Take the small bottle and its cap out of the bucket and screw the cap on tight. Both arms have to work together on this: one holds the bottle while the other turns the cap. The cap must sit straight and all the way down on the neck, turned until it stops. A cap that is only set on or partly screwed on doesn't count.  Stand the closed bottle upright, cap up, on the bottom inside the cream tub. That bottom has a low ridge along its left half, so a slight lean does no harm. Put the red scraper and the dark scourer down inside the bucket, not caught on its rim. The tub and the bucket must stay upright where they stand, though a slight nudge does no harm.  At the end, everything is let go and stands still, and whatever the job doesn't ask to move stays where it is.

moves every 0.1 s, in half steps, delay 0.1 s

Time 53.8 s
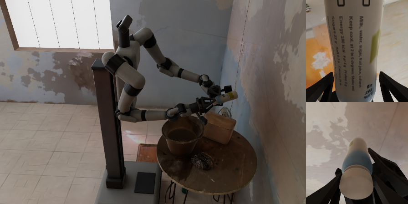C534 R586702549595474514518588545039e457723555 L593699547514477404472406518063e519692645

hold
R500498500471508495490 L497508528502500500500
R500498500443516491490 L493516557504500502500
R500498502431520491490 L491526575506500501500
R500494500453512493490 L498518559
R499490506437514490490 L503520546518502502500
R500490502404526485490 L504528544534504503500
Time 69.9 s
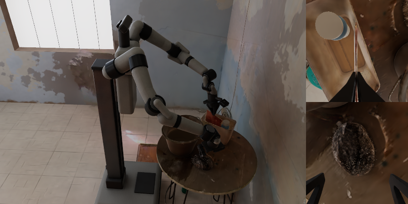C534 R575764510489597523592501539088e502675502 L593738570515596478418499443001e533660631

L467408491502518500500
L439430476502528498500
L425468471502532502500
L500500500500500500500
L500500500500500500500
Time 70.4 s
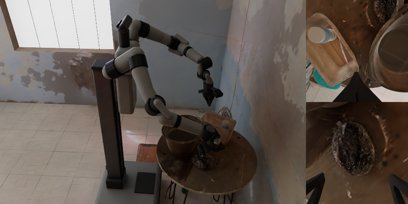C534 R575764510489597523592501539088e502675502 L583721563510596475409499459000e533652637

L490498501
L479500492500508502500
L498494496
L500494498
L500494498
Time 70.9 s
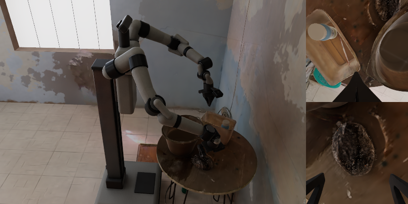C534 R575764510489597523592501539088e502675502 L583722565511596476409500459000e533652638

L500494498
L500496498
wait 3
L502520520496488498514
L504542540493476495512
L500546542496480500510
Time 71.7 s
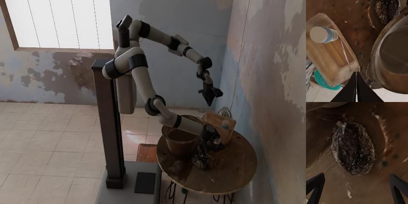C534 R575764510489597523592501539088e502675502 L583722566516595473411502454011e532655640

L498554546496480500514
L506550546493476495513
L497544534494482499508
L499558528500484504508
L509554513500484502507
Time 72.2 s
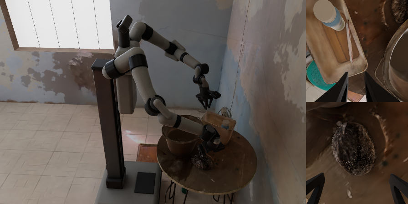C534 R575764510489597523592501539088e502675502 L584734575521594473419501441024e529665648

L507556505500486502500
L499540508500492502500
L502530500502494502500
L506532497504496502500
L506532495502496502500
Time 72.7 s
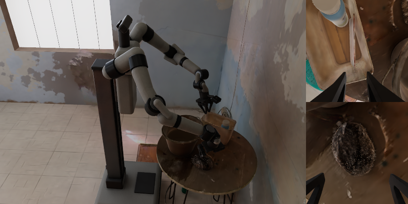C534 R575764510489597523592501539088e502675502 L585743576522594475424501435028e528671646

L500528496
L498524498502498504500
L500522500
L498522498502498504500
L498522500e495520488
